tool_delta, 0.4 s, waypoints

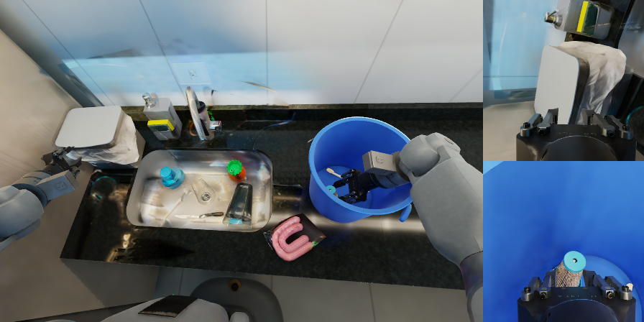R 212 741 246, -44 90 4, 8 -1 100, 40. L -565 576 348, -25 57 78, 18 82 -55, 37. Camera 842, -9 89 45, 99 10 0

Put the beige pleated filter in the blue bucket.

R495499513500500500460 L500500500500500500499
